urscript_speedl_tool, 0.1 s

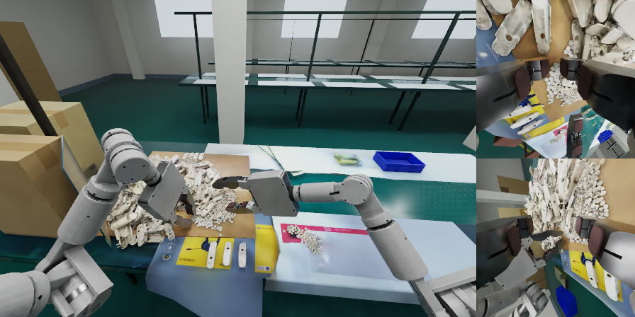R -56 542 552, -77 46 43, 40 89 -23, 101. L -194 638 527, 18 94 28, 25 -32 91, 34. Base. Camera 662, 0 55 83, 100 0 0

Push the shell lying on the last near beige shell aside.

speedl(in_tool([0.000, 0.000, 0.000, 0.00, 0.00, 0.00]), a=5) # right
rq_move(0) # right
speedl(in_tool([0.003, -0.012, 0.017, 0.00, 0.00, 0.00]), a=5) # left
rq_move(171) # left
set_base([0.000, 0.000, 0.00])
